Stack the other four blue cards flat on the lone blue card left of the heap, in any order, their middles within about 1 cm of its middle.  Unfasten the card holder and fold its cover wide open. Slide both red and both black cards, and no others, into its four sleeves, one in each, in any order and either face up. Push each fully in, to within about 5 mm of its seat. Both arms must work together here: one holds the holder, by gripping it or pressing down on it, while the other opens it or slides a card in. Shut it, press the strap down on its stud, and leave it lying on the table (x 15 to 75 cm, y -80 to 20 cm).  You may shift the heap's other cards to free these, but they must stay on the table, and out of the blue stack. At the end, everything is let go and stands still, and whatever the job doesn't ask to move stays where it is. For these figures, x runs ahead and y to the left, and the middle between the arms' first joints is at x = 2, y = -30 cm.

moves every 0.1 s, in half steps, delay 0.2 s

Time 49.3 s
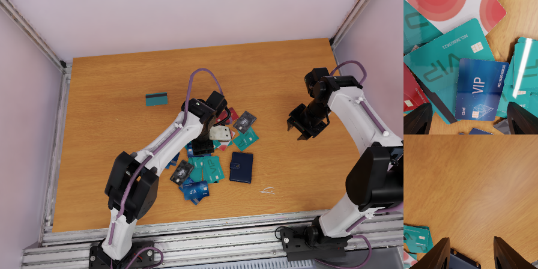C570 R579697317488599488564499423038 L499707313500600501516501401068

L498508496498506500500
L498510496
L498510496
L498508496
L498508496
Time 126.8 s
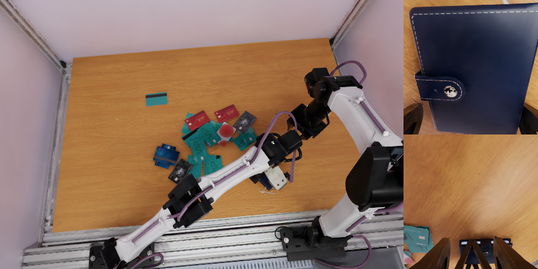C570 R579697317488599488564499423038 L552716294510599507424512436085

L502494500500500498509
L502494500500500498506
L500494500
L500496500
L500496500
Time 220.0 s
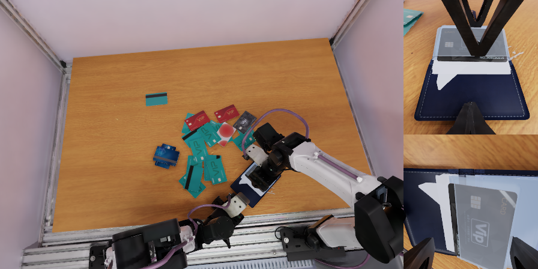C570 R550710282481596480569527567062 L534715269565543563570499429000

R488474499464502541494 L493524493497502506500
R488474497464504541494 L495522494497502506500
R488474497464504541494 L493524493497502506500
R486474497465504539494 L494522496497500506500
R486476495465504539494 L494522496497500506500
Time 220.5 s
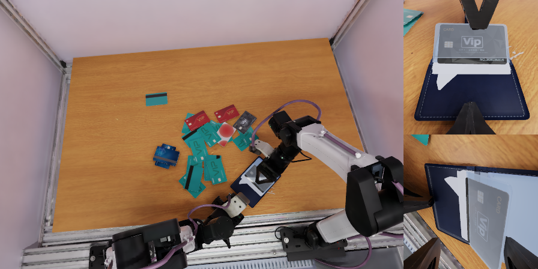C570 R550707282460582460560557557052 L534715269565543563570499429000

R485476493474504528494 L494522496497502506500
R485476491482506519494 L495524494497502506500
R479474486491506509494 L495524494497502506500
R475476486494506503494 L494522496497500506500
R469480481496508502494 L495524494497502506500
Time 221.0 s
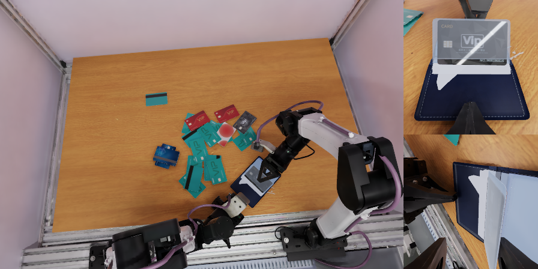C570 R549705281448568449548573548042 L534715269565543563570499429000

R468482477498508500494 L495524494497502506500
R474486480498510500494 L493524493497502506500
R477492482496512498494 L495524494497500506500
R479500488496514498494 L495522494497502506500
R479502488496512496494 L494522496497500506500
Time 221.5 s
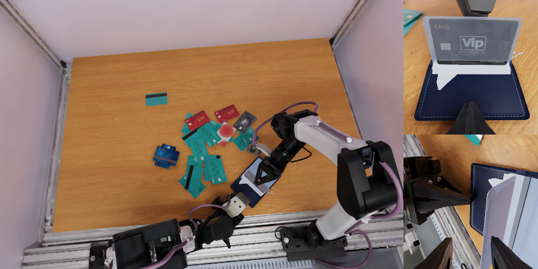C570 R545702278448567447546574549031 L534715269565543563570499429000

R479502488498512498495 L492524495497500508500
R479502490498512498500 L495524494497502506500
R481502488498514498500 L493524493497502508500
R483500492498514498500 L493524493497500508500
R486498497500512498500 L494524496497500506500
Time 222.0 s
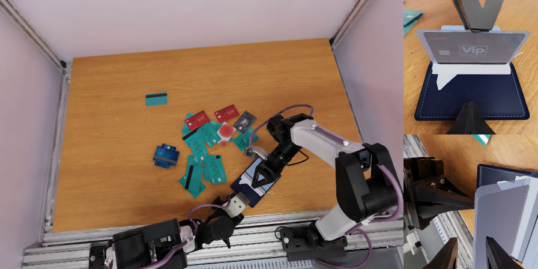C570 R542704275448567447546575548025 L534715269565543563570499429000

R490496501500512498500 L494524496497500506500
R492498501500512498500 L493524493497500508500
R492496501498512498500 L493524493497502508500
R494496499498512498500 L493524493497502508500
R494496499498510498500 L493524493497502508500
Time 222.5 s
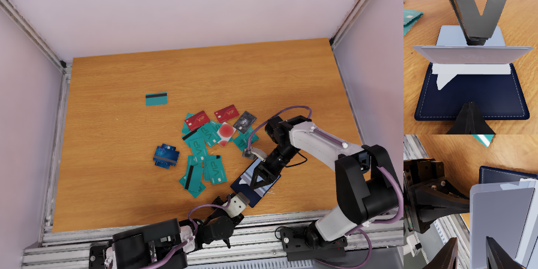C570 R541704275447567448547574548025 L534715269565543563570499429000

R496498500498508498500 L493524493497500508500
L493524493497502508500
L493524493497500508500
L493524493497502508500
L493524493497502508500
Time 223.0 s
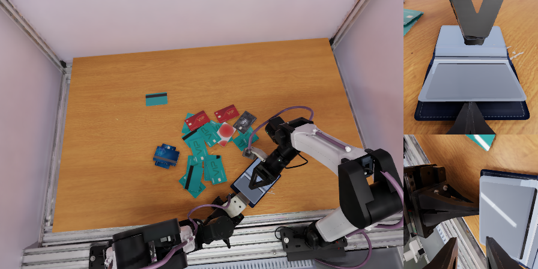C570 R540703275445567450549574545025 L534715269565543563570499429000

L493524493497500508500
L493524493497500508500
R500490498 L493524493497500508500
R502478498 L493524493497502508500
R503478530509496491517 L493524493497502508500
R507480561515494483517 L493524493497502508500
R507488583522494478511 L493524493497500508500
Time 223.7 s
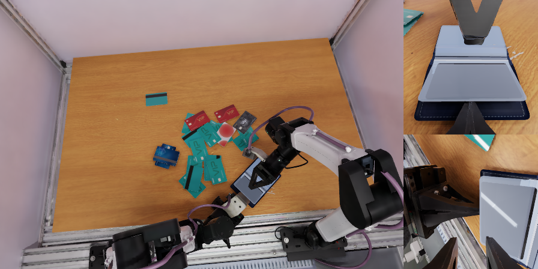C570 R541702275445567450550574545030 L534715269565543563570499429000

R516502592525494468518 L493524493497500508500
R525516588521494462518 L492524495497500508500
R527520585520494460511 L492524495497500508500
R526518591522494460518 L493524493497500508500
R528518593524494460518 L493524493497502508500
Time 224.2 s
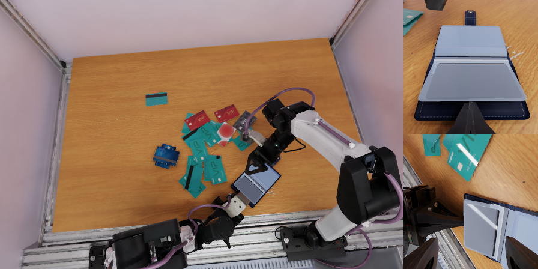C570 R540699292454580461555560558058 L534715269565543563570499429000

R528518589524494460512 L493524493497502508500
R528518593526494460518 L493524493497502508500
R530518595526494460517 L493524493497500508500
R528518593525494462511 L493524493497502508500
R530520597526494460500 L493524493497502508500
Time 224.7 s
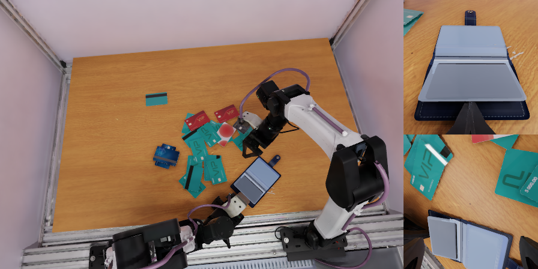C570 R541700308468591474561541568092 L534715269565543563570499429000

R530522593525494462500 L493524493497502508500
R528520589525496464500 L495524494497500506500
R526520569521496470500 L495524494497502508500
R525524558519496471500 L493524493497502508500
R519528554518496473500 L493524493497502508500
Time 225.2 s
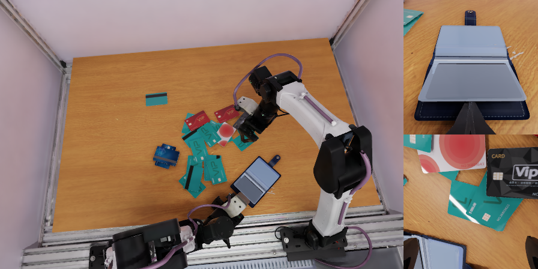C570 R544701322483598486564522574092 L534715269565543563570499429000

R516532552518496475500 L493524493497502508500
R514532551518498477500 L492524495497500508500
R514528549520498482500 L493524493497500508500
R514524549517500483500 L493524493497502508500
R512522547517500483500 L493524493497502508500
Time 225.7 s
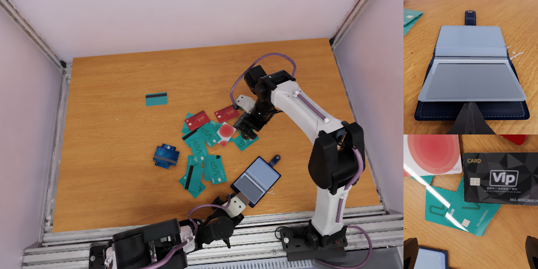C570 R545705326491599491564513576092 L534715269565543563570499429000

R512526543515500483500 L493524493497500508500
R510526543515500483500 L493524493497502508500
R511522539513500485500 L493524493497502508500
R511518533511500487500 L493524493497500508500
R512514529509500489500 L492524495497500508500
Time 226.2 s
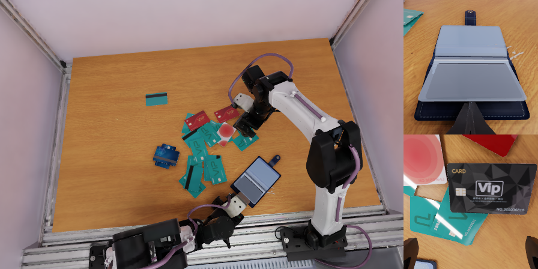C570 R545707329495600496563507577092 L533715269565543563570499429000

R510514527509500489500 L492524495497500508500
R510514525507500491500 L493524493497500508500
R510514525507500491500 L493524493497502508500
R508510523507500491500 L493524493497500508500
R506504519506500495500 L493524493497500508500
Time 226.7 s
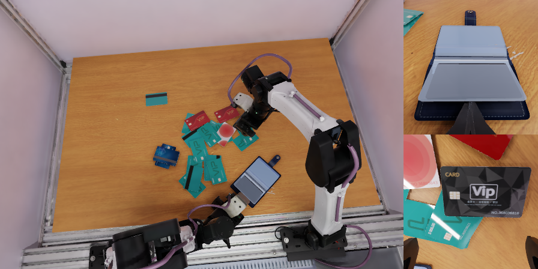C570 R546708331497600497563504577092 L533715269565543563570499429000

R503496512504500496500 L493524493497500508500
R501496506 L493524493497502508500
R500496502 L493524493497502508500
R500500496 L493524493497502508500
R501502494 L493524493497502508500
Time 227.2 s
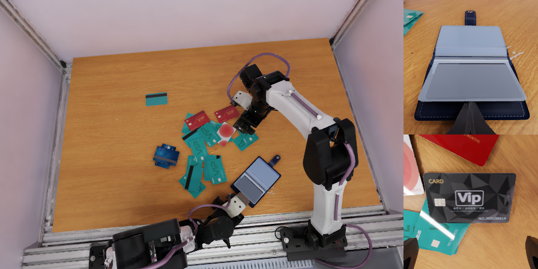C570 R546709334500600501563499577092 L533715269565543563570499429000

R501502494 L492524495497500508500
R501502494 L493524493497500508500
R500502496 L492524495497500508500
R500502496 L493524493497502508500
L493524493497502508500
L493524493497502508500
L493524493497500508500
R500508498 L493524493497502508500
R498516498500502500500 L493524493497502508500
R498520498 L493524493497500508500
R498526496 L494524496497502508500
R499530494 L492524495497502508500
R499530494 L493524493497502508500
R499526494 L493524493497500508500
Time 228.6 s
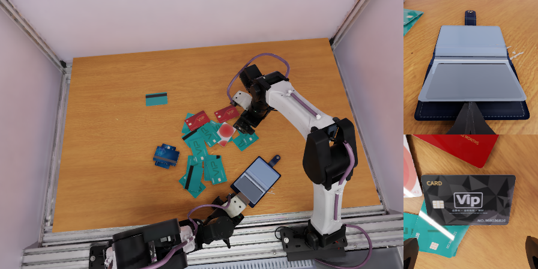C570 R546710334500600501564499577092 L533715269565543563570499429000

R501522494 L493524493497500508500
R501518494 L492524495497500508500
R501516494 L493524493497502508500
R500514496 L493524493497502508500
R500512496 L493524493497502508500
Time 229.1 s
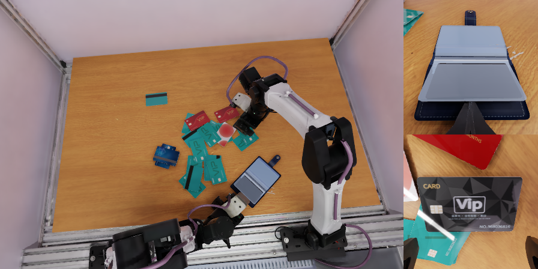C570 R546712333500600500564500577092 L533715269565543563570499429000

R501510494 L493524493497500508500
R500508496 L493524493497502508500
R498504498 L493524493497502508500
L493524493497500508500
L495524494497500508500
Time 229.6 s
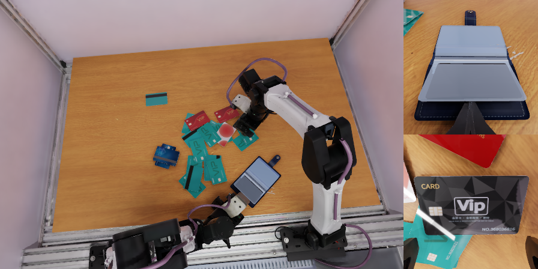C570 R546714333500600500564500577092 L533715269565543563570499429000

L492524495497502508500
L492524495497500508500
L493524493497502508500
L493524493497502508500
R500500502 L493524493497502508500
R500502504 L493524493497502508500
R500504504 L492524495497500508500
R500504504 L493524493497502508500
R497504506 L493524493497502508500
R499504506 L493524493497502508500
R500508504 L494524496497500508500
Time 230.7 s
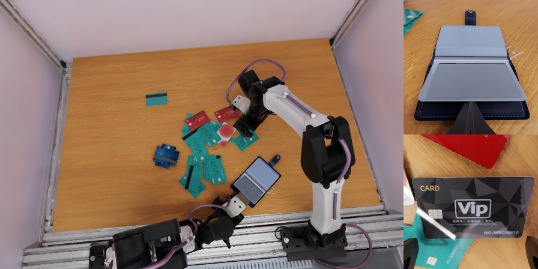C570 R546715333501600499564500577093 L533715269565543563570499429000

R500510502 L495524494497502508500
R502512498 L493524493497502508500
R502516496 L493524493497502508500
R502512496 L493524493497500508500
R502508498 L493524493497502508500
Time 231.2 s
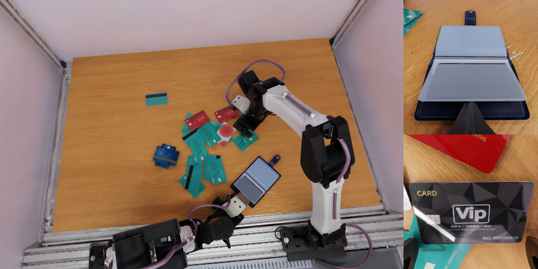C570 R546717333500600500564500577093 L533715269565543563570499429000

R502506498 L493524493497502508500
R502506498 L493524493497502508500
R502506498 L493524493497502508500
R502506500 L495524494497502508500
R502506498 L494524496497500508500
R502504498 L495524494497502508500
R502504498 L493524493497502508500
R502504498 L493524493497502508500
R502506498 L492524495497500508500
R502504498 L493524493497502508500
R502506498 L492524495497500508500
R502504498500502500495 L493524493497502508500
R502504498500502500495 L493524493497502508500
R502504500500502500494 L493524493497502508500
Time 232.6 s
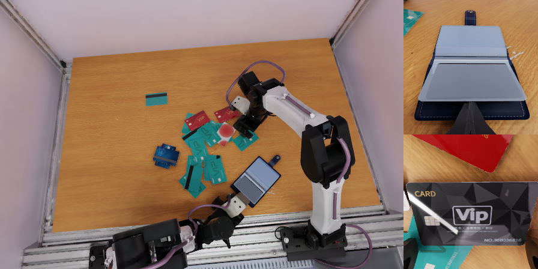C570 R546717333500600500564500577092 L533715269565543563570499429000

R504504502500502498494 L495524494497502508500
R504504502500502498494 L494524496497502508500
R504504502502502498494 L492524495497500508500
R506504503502502498495 L493524493497500508500
R506504503502500498495 L493524493497502508500
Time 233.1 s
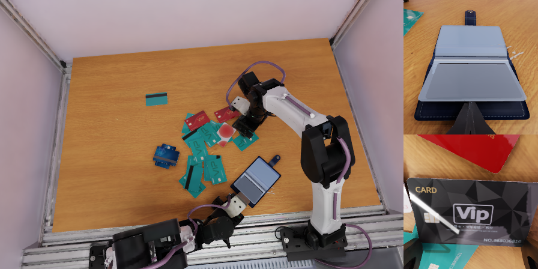C570 R546717332499600499564501577085 L533715269565543563570499429000

R506490503502500498507 L493524493497502508500
R506476503 L493524493497500508500
R506458503 L493524493497502508500
R506442503 L492524495497500508500
R504426504 L493524493497500508500
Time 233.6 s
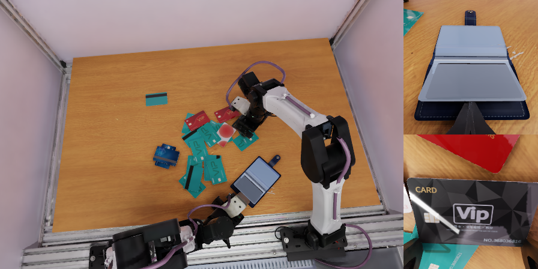C570 R546717332499600499564501577085 L533715269565543563570499429000

R503412508 L492524495497500508500
R501420510 L493524493497502508500
R503432508 L493524493497502508500
R504444504 L493524493497502508500
R503448506506500501500 L493524493497502508500
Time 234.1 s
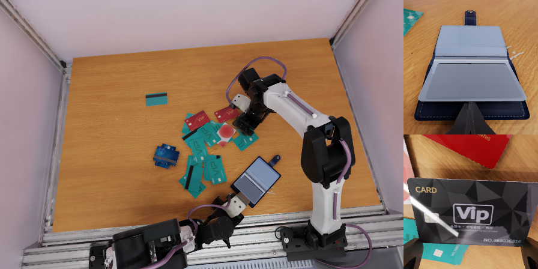C570 R546712332500600497564502576085 L533715269565543563570499429000

R501448510508500501500 L493524493497502508500
R501448510508500501500 L492524495497500508500
R501452512510500501500 L495524494497502508500
R501464506508500501500 L495524494497502508500
R502478502 L493524493497502508500
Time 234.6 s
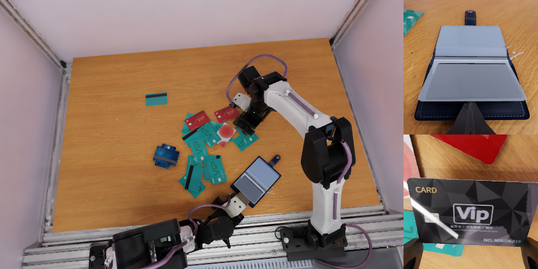C570 R546709332500600498564501577085 L533715269565543563570499429000

R502496500 L493524493497502508500
R500506500 L493524493497502508500
R500508502 L492524495497500508500
R500508502 L492524495497500508500
R498508502 L493524493497502508500
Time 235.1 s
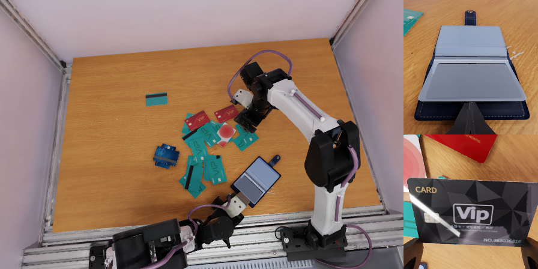C570 R546705333500600501564499577085 L533715269565543563570499429000

R498508502 L492524495497502508500
R500508502 L493524493497500508500
R500508502 L493524493497502508500
R500508500 L493524493497502508500
R500508500 L493524493497500508500
R500508500 L494524496497502508500
R499490492 L492524495497502508500
R499474486 L492524495497500508500
R497470468496516500500 L493524493497502508500
R494470449494532497500 L493524493497502508500
R492472433494546497500 L493524493497502508500
R495474421494554497500 L493524493497502508500
R499478418492558497500 L493524493497502508500
R501482422492560497500 L493524493497502508500
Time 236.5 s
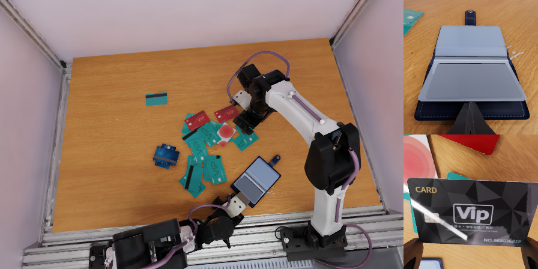C570 R544703326501600498575500566085 L533715269565543563570499429000

R501486422492562497500 L494524496497502508500
R499490420492562499500 L494524496497500506500
R497490417492562501500 L495524494497502508500
R495488421492562501500 L493524493497502508500
R490490425492562503500 L493524493497502508500
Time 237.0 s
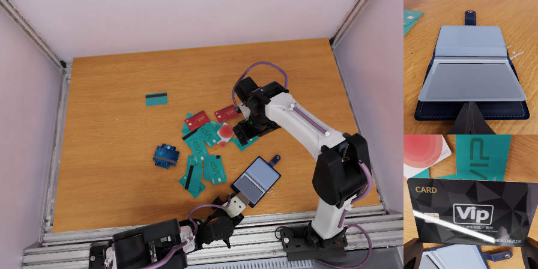C570 R544702314504600493593499538085 L533715269565543563570499429000

R488492425492562505500 L493524493497502508500
R491494421492562505500 L493524493497502508500
R491494423492562505500 L492524495497500508500
R488494425493562507500 L494524496497500508500
R486494427493564507500 L495524494497502508500
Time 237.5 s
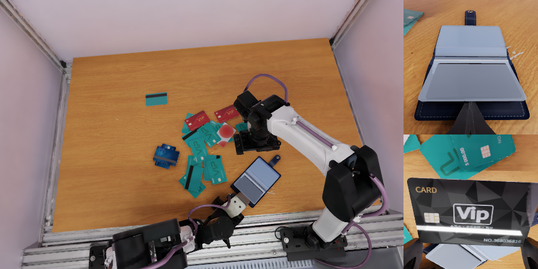C570 R544701301502599488600498505085 L533715269565543563570499429000

R488496425491564507500 L493524493497502508500
R488496425491564507500 L493524493497502508500
R488500425491562509500 L493524493497500508500
R488502425491562509500 L492524495497500508500
R491500445493548507500 L492524495497502508500
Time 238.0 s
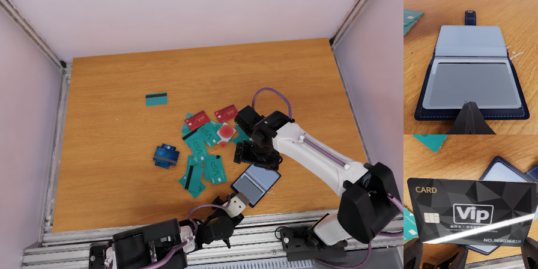C570 R542700289496599486596499471085 L533715269565543563570499429000

R490502451493544507500 L493524493497502508500
R492504455493540507500 L493524493497502508500
R496508451492536505500 L493524493497502508500
R496504457492530505500 L493524493497502508500
R495506465494528505500 L492524495497500508500
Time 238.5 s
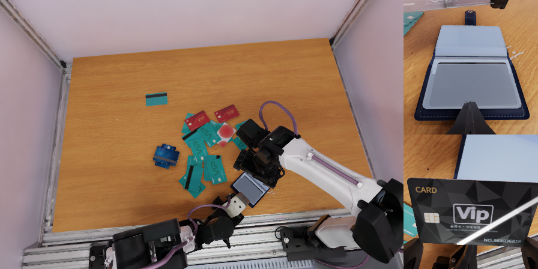C570 R541701281491599486585501448085 L533715269565543563570499429000

R497512470494526505500 L494524496497500506500
R499516468494524505500 L494524496497502508500
R499516470494522505500 L493524493497502508500
R498516472494522505500 L493524493497502508500
R498514474496520506500 L492524495497500508500
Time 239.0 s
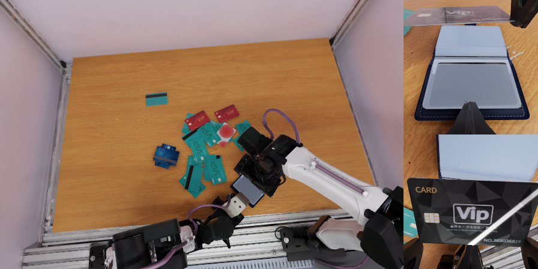C570 R541702277488598486577500436085 L533715269565543563570499429000

R498510478496514506500 L493524493497502508500
R500506482496510506500 L493524493497502508500
R499504484496506506500 L493524493497502508500
R502504482496504504500 L494524496497500508500
R504504482 L494524496497500508500
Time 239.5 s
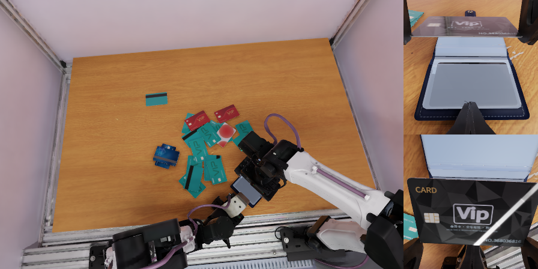C570 R540703276485598487572501431085 L533715269565543563570499429000

R503502486 L493524493497500508500
R501500490 L493524493497502508500
R501502494 L492524495497502508500
R500502496 L493524493497502508500
L493524493497502508500
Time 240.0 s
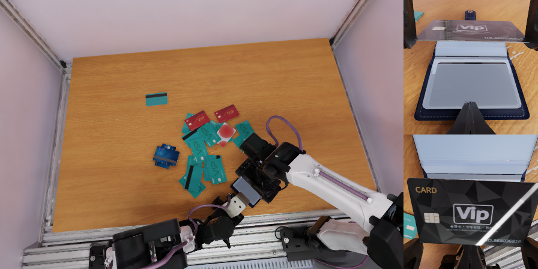C570 R540704274484598486571501429085 L533715269565543563570499429000

L493524493497502508500
L493524493497502508500
L495524494497502508500
R500512502500496498500 L494524496497500506500
R498520502500494498500 L495524494497502508500
R498522502500494498500 L493524493497502508500
R498526502 L493524493497502508500
R500528502 L492524495497500508500
R500530502 L492524495497500508500
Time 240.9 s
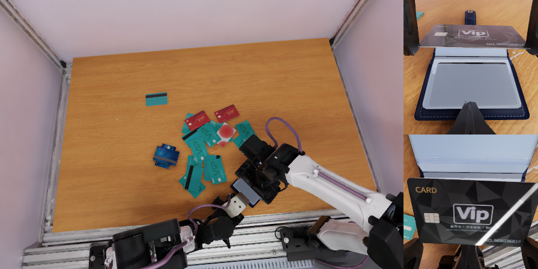C570 R540705274483598486571502430085 L533715269565543563570499429000

R500530502 L493524493497502508500
R500528504 L492526495497502508500
R500524504 L492524495497500508500
R502522504 L493524493497500508500
R502518504 L493524493497502508500
